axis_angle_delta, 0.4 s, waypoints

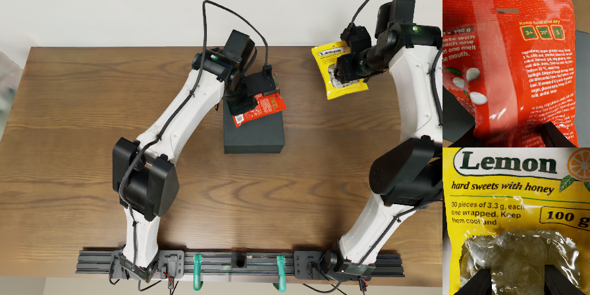R 504 -290 192, 39 10 -91, 25 -97 0, 34. L 423 -29 165, 17 -41 -89, -96 -28 -6, 31. Camera 68 35 794, 34 2 -94, 1 -100 -2

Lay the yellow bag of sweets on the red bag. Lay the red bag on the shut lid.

right position: -0.1 0.0 -0.1; rotation: -0.10 0.53 -0.84 0.1; gripper: 2.5
left position: -0.4 0.0 -4.4; rotation: 0.43 0.90 0.02 4.1; gripper: 2.2
